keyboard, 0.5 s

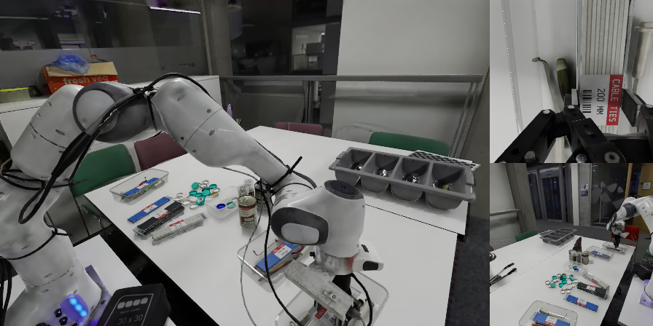R 162 582 373, -2 100 -5, -66 2 75, 48. Camera 627, -3 41 91, 100 7 0

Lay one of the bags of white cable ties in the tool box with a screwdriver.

> x40
